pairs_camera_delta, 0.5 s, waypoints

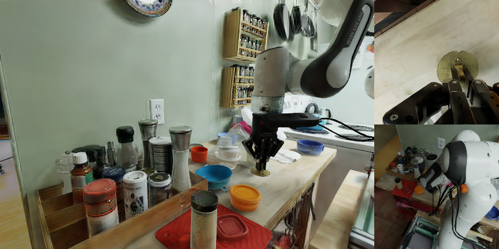R 233 130 570, -1 98 20, -98 3 -20, 11. Camera 303, 1 -98 -19

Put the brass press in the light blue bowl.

position x=-51 y=-35 z=-21 rotation rx=-0.4 ry=-28.1 rz=-5.9 grip=-9
